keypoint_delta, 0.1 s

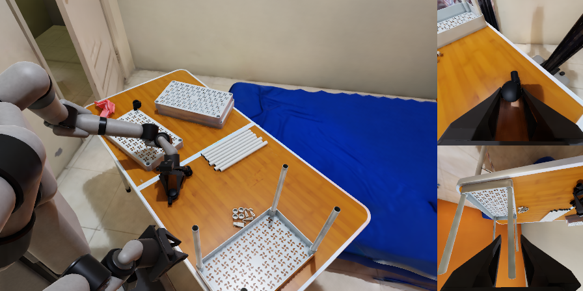R -93 662 276, 60 72 35, -50 -1 86, 36. L -163 837 559, 5 60 -80, -100 7 -1, 37. Camera 860, 0 73 69, 100 0 0

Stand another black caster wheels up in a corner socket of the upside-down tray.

R500500500503500496498500504 L499501501535497500461502499
